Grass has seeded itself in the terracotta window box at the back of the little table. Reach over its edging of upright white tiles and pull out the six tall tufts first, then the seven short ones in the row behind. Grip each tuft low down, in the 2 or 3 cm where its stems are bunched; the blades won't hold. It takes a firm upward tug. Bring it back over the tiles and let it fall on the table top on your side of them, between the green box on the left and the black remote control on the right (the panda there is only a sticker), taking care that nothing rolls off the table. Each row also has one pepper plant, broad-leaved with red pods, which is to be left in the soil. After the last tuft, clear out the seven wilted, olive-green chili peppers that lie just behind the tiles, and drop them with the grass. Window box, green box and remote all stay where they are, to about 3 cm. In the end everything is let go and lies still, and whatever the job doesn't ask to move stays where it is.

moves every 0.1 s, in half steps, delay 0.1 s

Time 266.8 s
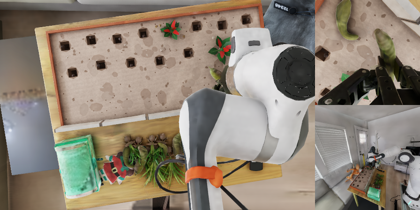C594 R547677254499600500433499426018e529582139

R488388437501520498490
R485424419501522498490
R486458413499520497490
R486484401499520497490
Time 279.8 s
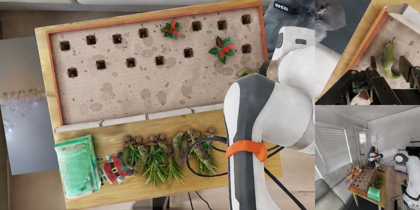C594 R570686257499600500422499437040e535588146

R500502500498500499471
R500502500498500499481
R500502500498500499486
R502502501498500499486
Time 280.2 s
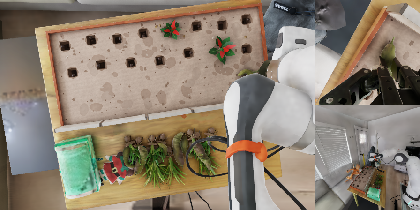C594 R570686257499600500422499437014e535588146

R502502501498502499486
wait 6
R502500501
hold
R502474501
R500450500
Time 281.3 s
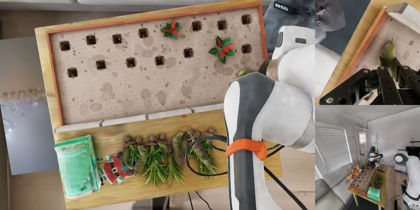C594 R570686257499600499422499438013e535588147

R497406494501502498490
R495368485503506499490
R480358451503514499490
R467362418503522499490
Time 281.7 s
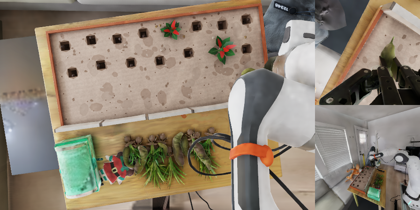C594 R569676257499600498421499439013e535587145

R458404397503524499490
R452446384503524499490
R451482378503522499490
R462498399503516499490
